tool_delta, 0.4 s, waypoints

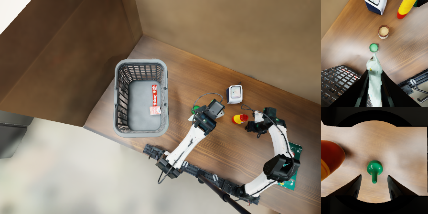R 609 1161 70, -2 100 -6, 99 1 -14, 62. L 233 927 134, 20 94 28, 43 17 -89, 22. Camera 1199, 0 98 19, 100 0 0

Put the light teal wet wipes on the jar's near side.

R489511438498513505501 L504543546488497519478
